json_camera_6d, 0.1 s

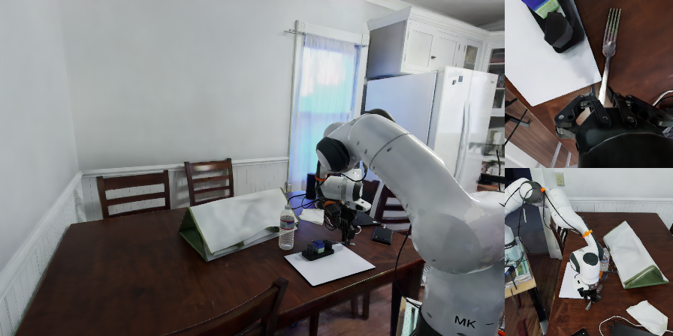R 430 337 1160, -1 98 19, -1 -19 98, 34. Camera 588, 2 -98 -21
{"arm": {"position": [0.430, 0.337, 1.160], "rotation": [-1.000, -0.010, -0.015, -0.013, -0.195, 0.981], "gripper": 0.034}}

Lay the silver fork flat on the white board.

{"arm": {"position": [0.434, 0.343, 1.170], "rotation": [-1.000, -0.021, -0.015, -0.011, -0.205, 0.979], "gripper": 0.034}}
